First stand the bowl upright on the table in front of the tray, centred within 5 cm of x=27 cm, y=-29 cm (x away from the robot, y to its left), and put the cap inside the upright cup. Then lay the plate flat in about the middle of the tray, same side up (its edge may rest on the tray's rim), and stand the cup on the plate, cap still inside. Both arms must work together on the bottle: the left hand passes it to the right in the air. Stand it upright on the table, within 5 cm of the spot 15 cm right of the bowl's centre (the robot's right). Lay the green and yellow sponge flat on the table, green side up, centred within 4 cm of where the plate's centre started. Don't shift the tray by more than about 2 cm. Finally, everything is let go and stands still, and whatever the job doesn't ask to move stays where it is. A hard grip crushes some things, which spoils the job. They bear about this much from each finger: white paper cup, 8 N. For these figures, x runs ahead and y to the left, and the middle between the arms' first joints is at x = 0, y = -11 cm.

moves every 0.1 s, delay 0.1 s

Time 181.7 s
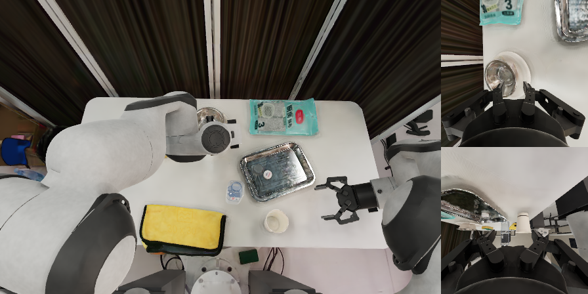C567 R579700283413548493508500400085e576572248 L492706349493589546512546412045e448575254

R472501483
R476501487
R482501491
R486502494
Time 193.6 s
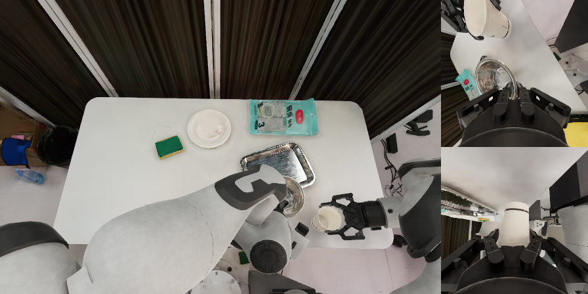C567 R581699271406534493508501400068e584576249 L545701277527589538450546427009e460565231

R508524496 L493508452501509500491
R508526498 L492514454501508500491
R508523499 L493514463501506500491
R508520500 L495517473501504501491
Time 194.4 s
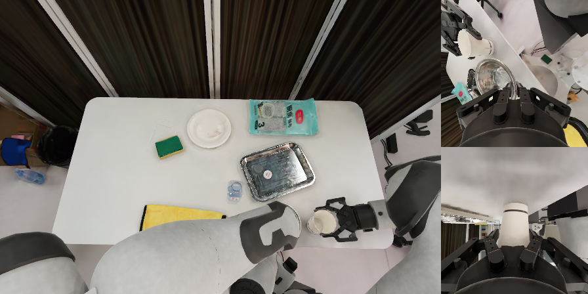C567 R581710269406533490510499401068e587584257 L540708258532588534441547434009e461565229

R508504501 L503520494
R508502501 L504517496
R507502501 L505516497
R507502501 L506514498
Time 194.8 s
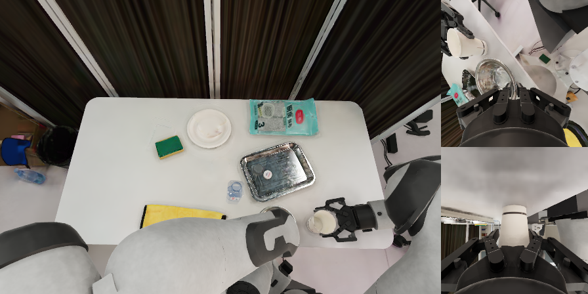C567 R582711269406533490510499401068e588585257 L538712257531589534440546434009e463566231

R506501501 L507514498
R504500500 L508513499
R502499500 L509511499
L509508500
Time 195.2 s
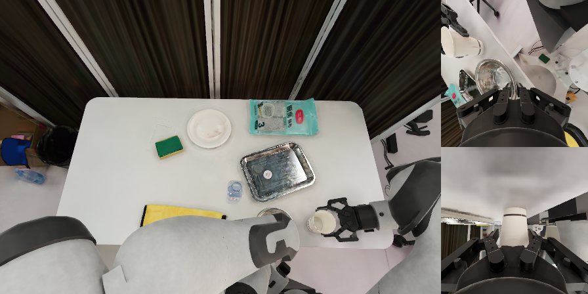C567 R583712270406534492508500400068e589585257 L537715256531589534440546434009e464567232

L509506500
L509505501
L509505501
L508505501
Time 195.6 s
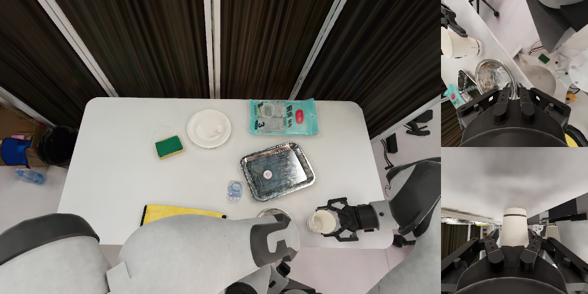C567 R583712270406534492508500400068e589585257 L537716256531589534440546434009e464568233

L507505500
L505504499
L502503500
hold
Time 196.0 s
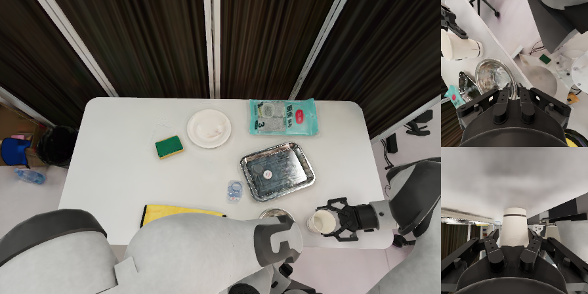C567 R583712270406534492509500400068e589585257 L539717256531589535440547434009e465569234

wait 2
L498499500
L498499500
L498499500
L498499500
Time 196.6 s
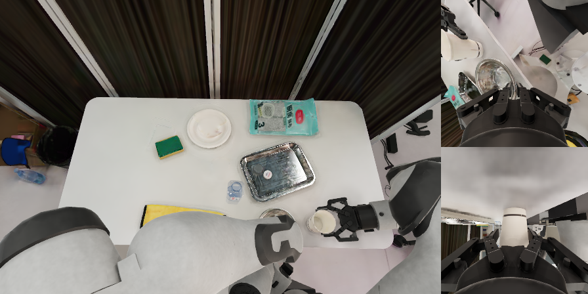C567 R583712270406534492509500400068e589585257 L540717256531589534440546434009e466569235

L498499500
L498499500
L498499500
L498499500
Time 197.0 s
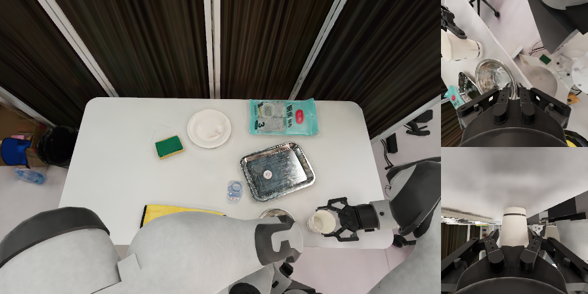C567 R583711270406534491509500400068e589585257 L540717256531589534440546434009e466569235

L498499500
L498499500
L498499500
L498499500
L498499500
R500500499500500500517 L498499500500500500533
R499500499500500500517 L498499500500500500533
R499500499500500500516 L498499500500500500533
L499498501500500500520
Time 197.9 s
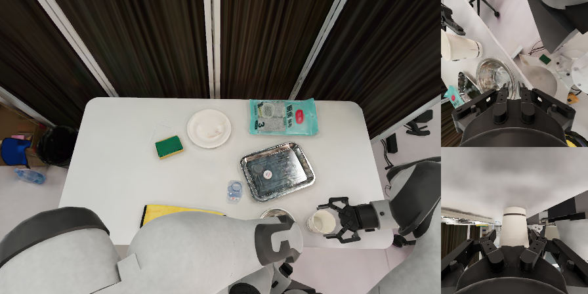C567 R583711270406534491509500400083e589585257 L539717256531589534440546434028e466569235

L501498501500500499508
L501497501
L502498500
L502498499
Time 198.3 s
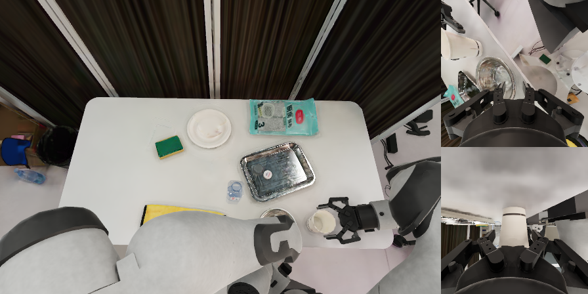C567 R583711269406534491509499400085e589585257 L539717256531588535441547434042e465569235

L502499499
L501499498
L501500498
hold
R507500501501500499500 L496489494500498500500
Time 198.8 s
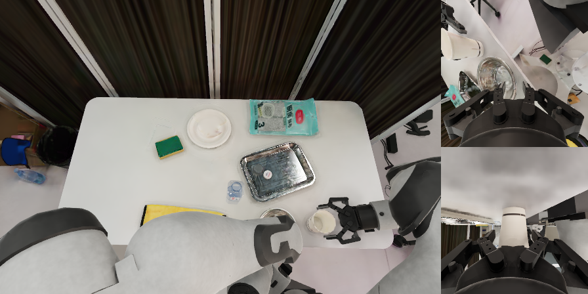C567 R583711269406534491509499400085e589585257 L539717256532588535441547434042e465568234

R513500502501500497500 L492478490501497500500
R519500503501500496500 L483467489501494500500
R522499504501500496500 L475458489503493500500
R519499504 L475462492503495501500
